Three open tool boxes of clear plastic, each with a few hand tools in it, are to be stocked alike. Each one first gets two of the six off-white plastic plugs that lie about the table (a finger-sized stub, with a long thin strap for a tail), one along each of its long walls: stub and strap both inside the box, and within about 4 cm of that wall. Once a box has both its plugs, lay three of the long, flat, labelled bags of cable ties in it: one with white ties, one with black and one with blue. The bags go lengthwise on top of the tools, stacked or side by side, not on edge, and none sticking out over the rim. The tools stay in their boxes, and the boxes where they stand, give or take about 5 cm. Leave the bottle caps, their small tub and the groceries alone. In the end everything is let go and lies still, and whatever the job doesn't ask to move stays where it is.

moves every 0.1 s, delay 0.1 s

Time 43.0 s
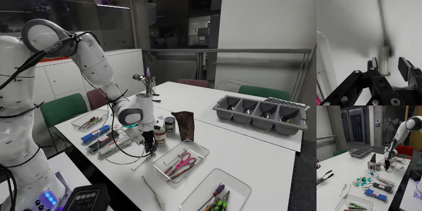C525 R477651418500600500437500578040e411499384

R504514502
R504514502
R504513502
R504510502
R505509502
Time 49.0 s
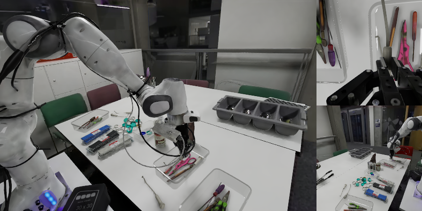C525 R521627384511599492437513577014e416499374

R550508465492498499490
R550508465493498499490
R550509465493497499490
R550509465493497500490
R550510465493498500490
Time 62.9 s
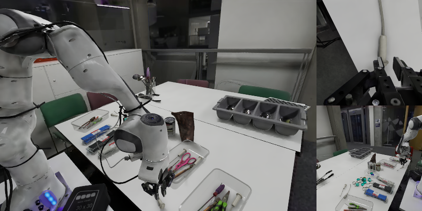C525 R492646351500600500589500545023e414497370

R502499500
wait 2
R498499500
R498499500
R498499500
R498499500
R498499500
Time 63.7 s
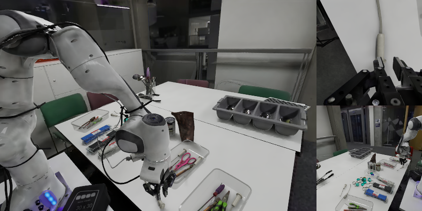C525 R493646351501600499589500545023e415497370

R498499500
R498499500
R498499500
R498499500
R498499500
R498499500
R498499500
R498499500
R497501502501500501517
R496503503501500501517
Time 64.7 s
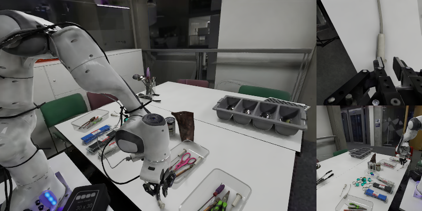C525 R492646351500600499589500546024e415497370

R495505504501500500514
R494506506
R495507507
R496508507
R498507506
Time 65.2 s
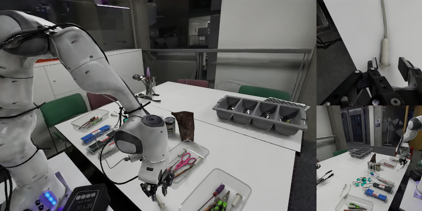C525 R490648352499600499589502546040e415497370

R500509505
R501511504
R502512503
R503514502
R503516501
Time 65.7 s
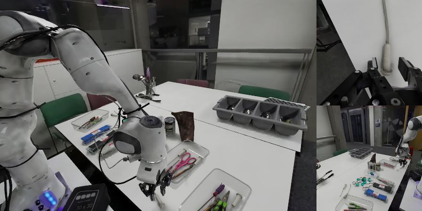C525 R488649354499600500589501546040e415498370

R504515500
R504515500
R505514500
R506513500
R506513499
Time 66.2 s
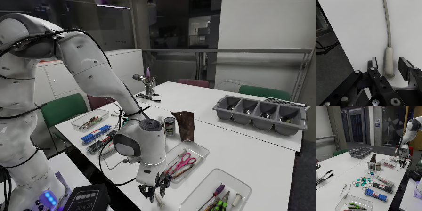C525 R488652354499600500589501545040e417499371

R506511499
R507509499
R507508499
R508507500
R508507500
R508507500
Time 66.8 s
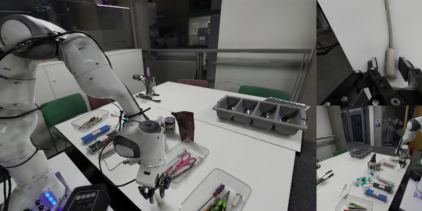C525 R487654354499600500589501545040e418500371

R507506500
R505505499
R504503499
R502501500
hold
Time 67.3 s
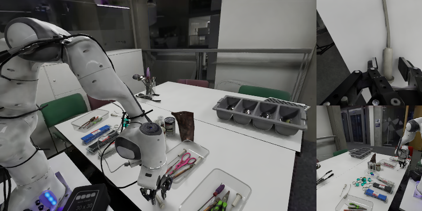C525 R489656354500600500589500546040e420501371

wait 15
R498499500
R498500500
hold
hold
R499500500500501501460
R500500500500501501460
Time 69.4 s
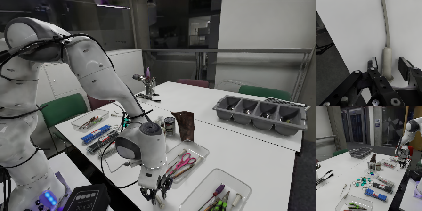C525 R489655354500600500589500546039e420501371

R500500500500501501463
R500499500500501501473
R500499500500501501484
R500499500500500501486
R500484500499502501486
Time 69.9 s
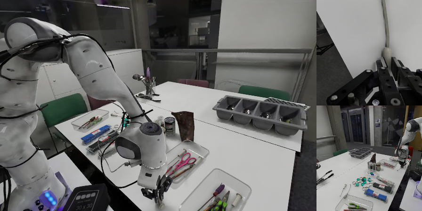C525 R489655354500600500589500545014e419501371

R501468499499505501486
R503452499499512501490
R504442500499518502490
R506441499499523503490
R509443497499525503490
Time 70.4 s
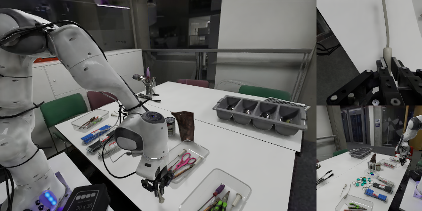C525 R490643353498600500595502532014e412496371

R516450494499526504490
R522456492498527504490
R530465489497527505490
R535472487497526505490
R541482485497526505490
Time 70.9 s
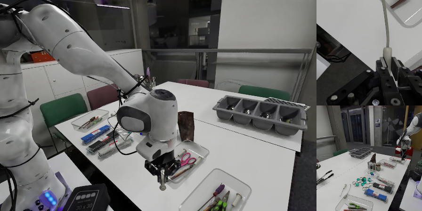C525 R496624352493600503600507497014e405491367

R546491483497527505490
R550502482498527505490
R553509481498527506490
R556516481498527506490
R557521483499527506490
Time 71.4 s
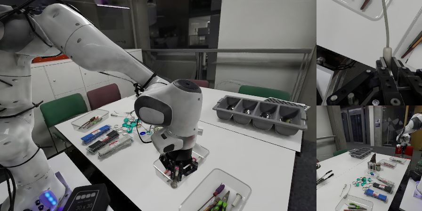C525 R508618347490599507592512463014e413496369

R555530486499526505490
R552538489500526505490
R541548494500524505490
R532555498501523504490
R522544501501515503490
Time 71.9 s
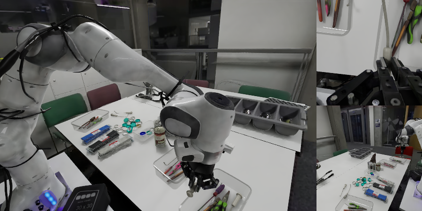C525 R522626342488598512574517434014e428508371

R515542503500510502490
R512536504500506500490
R510534505500504499490
R511528503500503498490
R510526502
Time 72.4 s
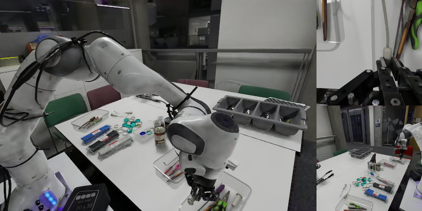C525 R524638344485598515565521427014e435516372

R509525501
R509523501
R508523500
R508522500
R508520500
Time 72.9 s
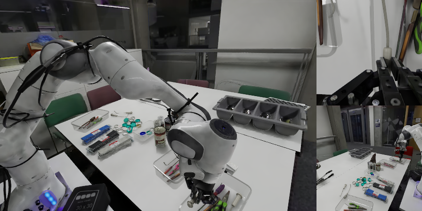C525 R524643345485598515564521426014e436518373

R508519500
R508518500
R507518500
R507518500
R506517500
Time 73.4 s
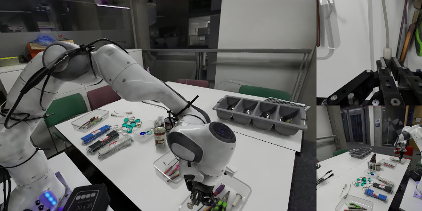C525 R524645345486598515564520426014e437519373

R506516500
R506514500
R507513500
R507513500
R506512500
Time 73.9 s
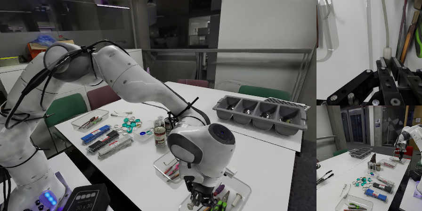C525 R524647345486598515564520425014e438520373

R505508499
R504504499
R504500499
R503498500
R502497500
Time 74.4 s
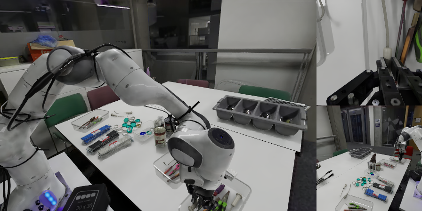C525 R525650345487598514564519426014e439522373

hold
hold
R498499500
R498500500
R498500500
R498500500
R498500500
R498500500
R498500500
R498500501
R498500501
R498500501
R498500501
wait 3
R499499500500500501514
R499499500500500500509
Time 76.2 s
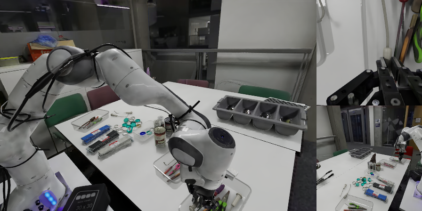C525 R525650345487598515564519426014e439522373

R500499500500500500509
hold
R500483496
R500468492
R499451495499497500500
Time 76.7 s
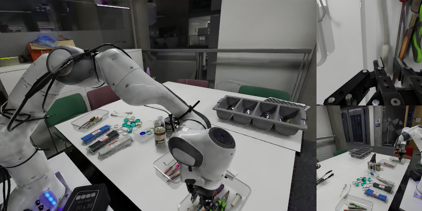C525 R525649345487598515564520426023e438521372

R497439499498494500500
R487444511498492500500
R478454521498491500500
R466469528497491500500
R459479531497490500500
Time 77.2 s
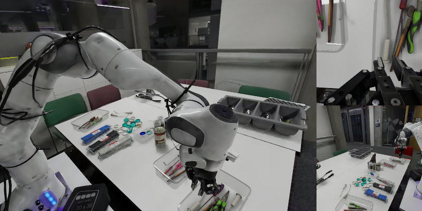C525 R525631347488598514569519430023e431512373

R457486532497490499500
R458489531497490498500
R458490530497490497500
R459491530497490497500
R459492531497490496500
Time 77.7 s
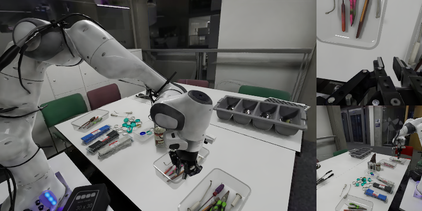C525 R512628361485598511577519439023e420502376

R460492531497490496500
R461493532497490496500
R462494532497490496500
R463494533498490496500
R464495534498490496500
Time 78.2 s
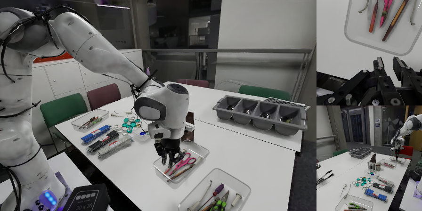C525 R499627374486599507586516451023e409495376

R465495535498490496500
R466496535498490496500
R468496536498490495500
R468496537499490495500
R469496537499489495500
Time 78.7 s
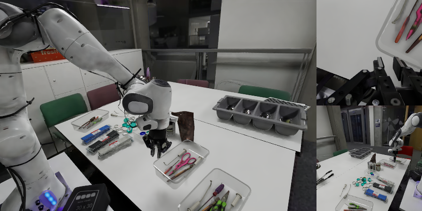C525 R487627388487599504592514464023e400491374

R470495538499489495500
R471495538499489495500
R472496538499489495500
R472496538499489495500
R473497538499488495500
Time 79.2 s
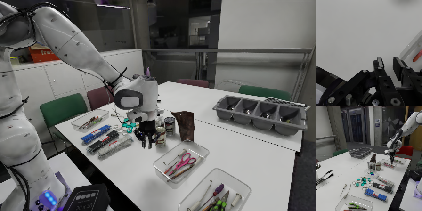C525 R476626403489599502597511480023e394488373

R474497538499488495500
R475497539500488494500
R476497540500488494500
R476498540500488495500
R477498540500488495500
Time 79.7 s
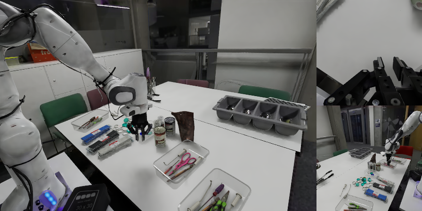C525 R466626419492600500600508497023e390487374

R478498541500488495500
R479498541500488495500
R480498541500488494500
R482498542500488494500
R483499543500488495500
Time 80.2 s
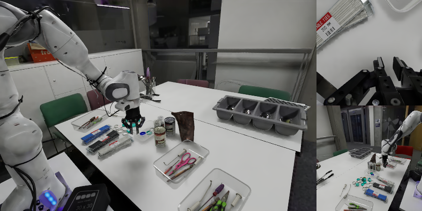C525 R456626435495600500599505514023e388487376

R485499545500488495500
R487500547500487495500
R489502547500487495500
R491504548500487495500
R492505549500487495500
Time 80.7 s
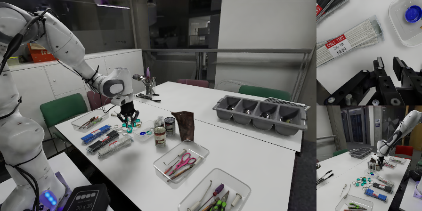C525 R447624451498600501595502530023e386488380

R492505550500486495500
R493505551501485495500
R493505552501485495500
R494505552501486495500
R494505552501486495500
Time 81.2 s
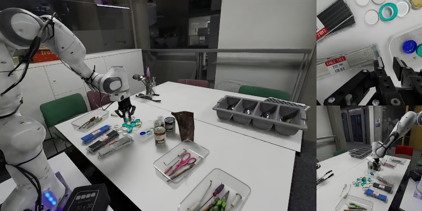C525 R441624467501600502589498545023e386490387

R494505553501486495500
R494505553501486495500
R494505554501486495500
R495505555501486496500
R495505555500486496500
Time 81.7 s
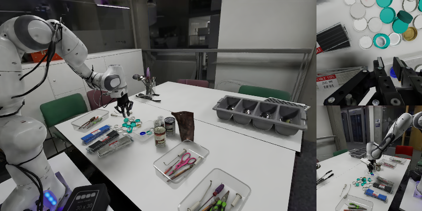C525 R436624485504600505581494559023e386494395

R496505555500486496500
R495506555500486496500
R495506554500486497500
R495506554499487497500
R496505554499487497500
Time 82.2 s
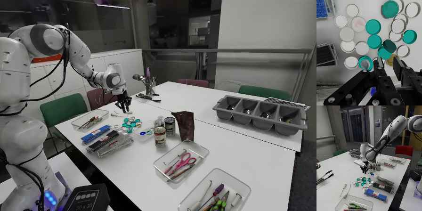C525 R432624503505600508570490571023e387500404

R496505555500487497500
R496506556500487497500
R496507556500488497500
R497508556500488497500
R497510557500488497500
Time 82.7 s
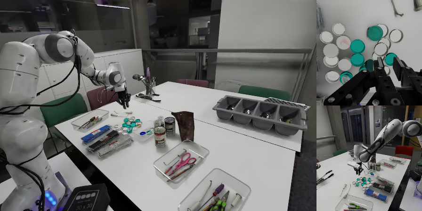C525 R429624521505599511559488580023e389507414

R498512558500488497500
R498514558500488497500
R499517558500489497500
R499521557500489496500
R499523557501489496500
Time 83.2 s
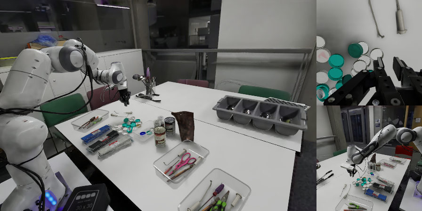C525 R427626538504599513547486587023e391519423

R500529552501490497500
R500532546501491497500
R501531539500492497500
R501528534500493497500
R501521528501494497500
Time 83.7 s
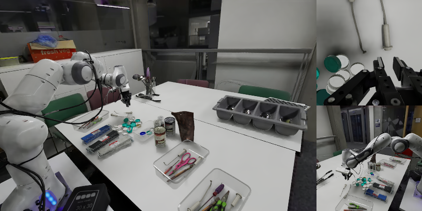C525 R426635552504599515538485591023e392536432

R500518522501495497500
R500517516500495497500
R499515512500496497500
R498514510500496497500
R498514509500496497500
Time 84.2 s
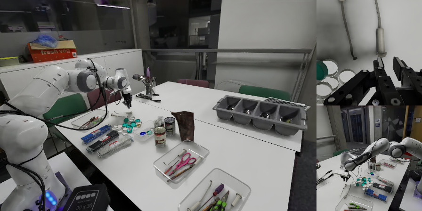C525 R427641557504599516534484593023e393545435

R498513509500496497500
R498513509500497497500
R498511508500497498500
R497508507500498498500
R497506506500498498500
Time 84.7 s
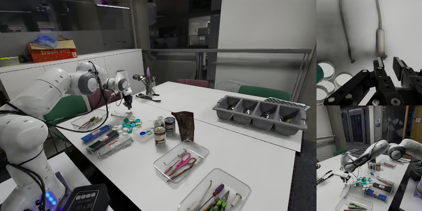C525 R427644558504599516532484593023e393549436

R497504506
R497504505
R497504505
R498504504
R499503503
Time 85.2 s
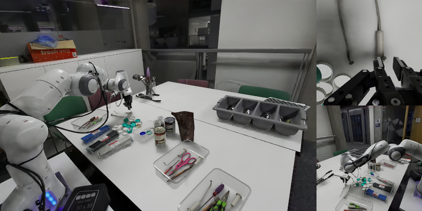C525 R427645559504599516531483594023e393550436

R499502502
hold
hold
hold
hold
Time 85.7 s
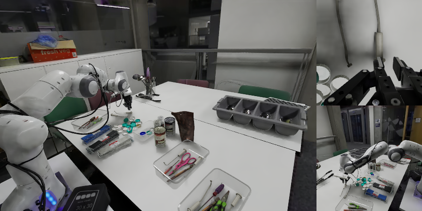C525 R426646560505599516529483594023e393552436

hold
hold
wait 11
R498501499500500500517
R496503499500500500517
R494505500500500500514
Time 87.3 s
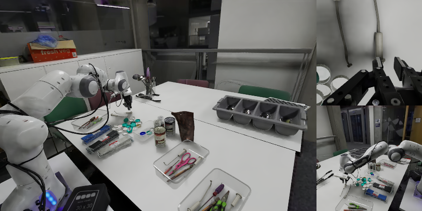C525 R426646559505599516530483594031e393552437

R493506501
R492506502
R493507503
R494507503
R497509503
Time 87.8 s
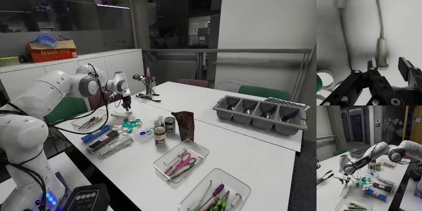C525 R423648559504599515530484594040e392553437

R499511504
R500512504
R500513505
R500513506503499499500
R500513508503499498500
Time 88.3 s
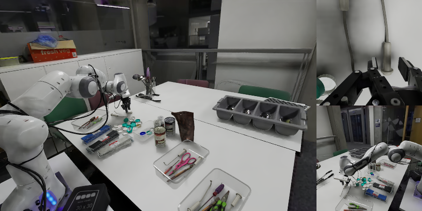C525 R422650558504599514530486594040e392553437

R501512508503499498500
R501511508503499499500
R502510508503500499500
R503509509503500499500
R503507509503500499500
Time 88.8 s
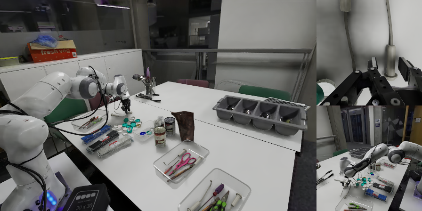C525 R421654558504599513529486595040e391555437

R503505510504500499500
R503503510504500499500
R503502510504500499500
R503502510503500499500
R503503509503500499500
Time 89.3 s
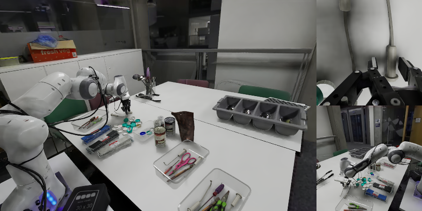C525 R421654558504599514529486594040e391556437

R502503508
R501503506
R500502504
R500500503
hold
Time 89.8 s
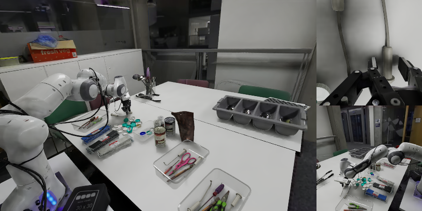C525 R422655560505599516529483594040e391558438

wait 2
R500500498
R500500498
R500500498
R499500498
R499500498
R499500498
R499500498
R499500498
hold
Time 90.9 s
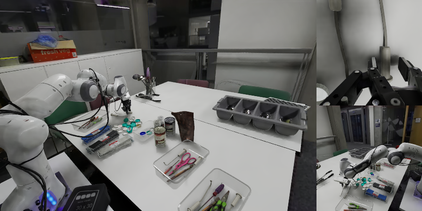C525 R422655561506598517529483594040e391558438

hold
hold
R500499499500500500460
R500499499500500500460
R500499499500500500463
R500499499500500500473
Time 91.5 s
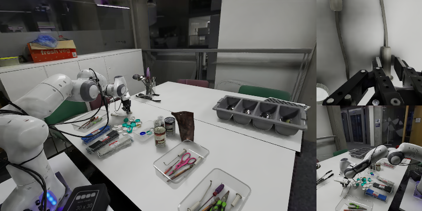C525 R422655560506599516529483594021e391558438

R500499499500500500483
R500499499500500500486
R499483499499498501486
R499467499499495501486
R494451497496487501490
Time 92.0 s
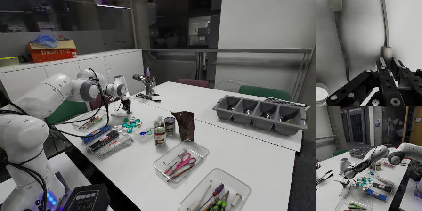C525 R422654561506599516529483594014e391557438

R490440494494480502490
R481442490492475502490
R476448489492473502490
R471460487492472502490
R467469486492471501490
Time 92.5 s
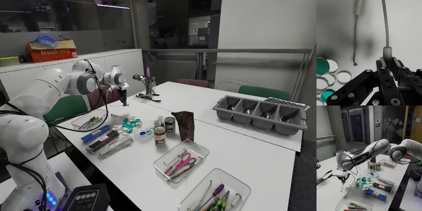C525 R416634558501600509507491599014e390548436

R464479484492471499490
R462484483491471498490
R460489481491471498490
R460491480491470497490
R460494480492470497490
